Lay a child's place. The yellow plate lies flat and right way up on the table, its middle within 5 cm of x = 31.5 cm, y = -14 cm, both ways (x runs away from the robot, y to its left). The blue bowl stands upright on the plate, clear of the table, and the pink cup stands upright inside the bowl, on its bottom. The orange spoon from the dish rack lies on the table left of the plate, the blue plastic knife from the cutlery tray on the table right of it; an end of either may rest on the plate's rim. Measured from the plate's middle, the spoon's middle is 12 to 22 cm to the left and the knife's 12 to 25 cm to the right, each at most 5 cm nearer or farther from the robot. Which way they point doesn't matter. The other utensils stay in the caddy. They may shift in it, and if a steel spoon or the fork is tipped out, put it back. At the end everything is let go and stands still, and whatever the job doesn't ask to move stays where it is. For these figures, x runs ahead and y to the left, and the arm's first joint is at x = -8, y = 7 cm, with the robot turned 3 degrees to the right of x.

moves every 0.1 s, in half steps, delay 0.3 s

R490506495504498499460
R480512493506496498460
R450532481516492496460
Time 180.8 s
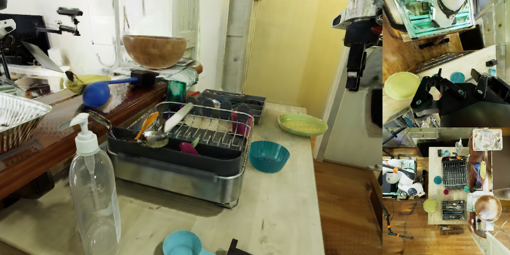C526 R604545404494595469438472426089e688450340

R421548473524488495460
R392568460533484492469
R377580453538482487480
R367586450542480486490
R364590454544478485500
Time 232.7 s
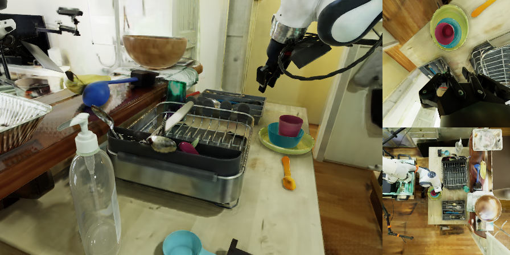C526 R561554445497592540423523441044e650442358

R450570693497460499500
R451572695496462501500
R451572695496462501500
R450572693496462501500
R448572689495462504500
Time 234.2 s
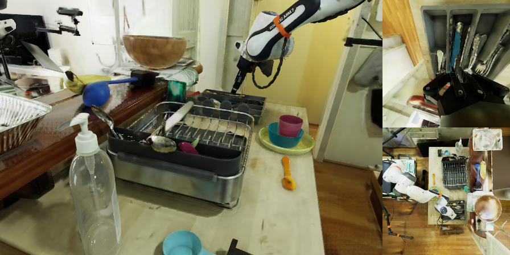C526 R549580518478592532467524409021e623474409

R498524507494500502500
R498518507
R499512503
R497504499
R497498497
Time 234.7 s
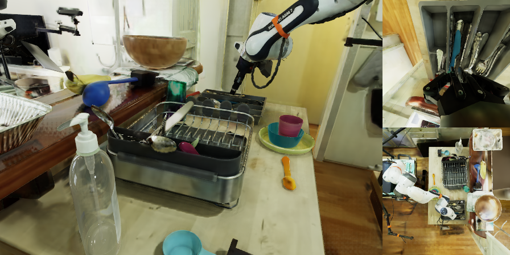C526 R549582519477592530467522408021e623476410

R499494498
R501496497
R503496497
R503498497
R503498497
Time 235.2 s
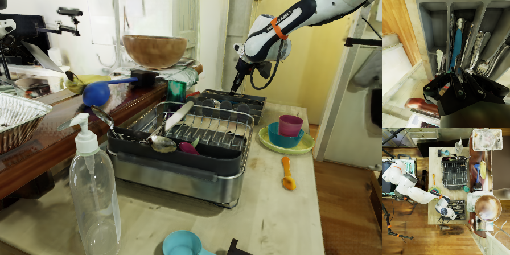C526 R548583520476593529467521408021e622477411

R503498497
R503498497
R503498497
R506512500
R508524503499498498500
R510540509
R510552515
R509554518
R504550522
R498540522
R494534524506500504500
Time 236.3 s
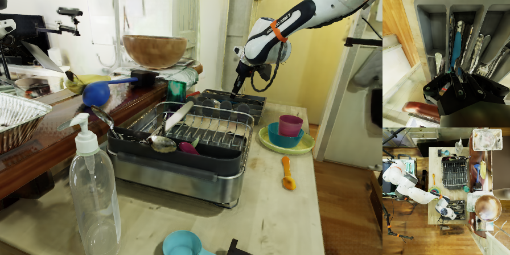C526 R549586519477593528468520407021e622478412

R492528523506500504500
R492526523506500504500
R492520523506500504500
R493516522506500504500
R493516520506500504500
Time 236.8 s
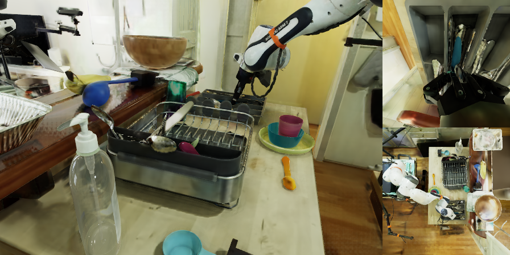C526 R551593519478594526468519407021e622481414

R493516520506500504500
R493516520506500504500
R493516520506500504500
R494516517
R498516511
R498512507
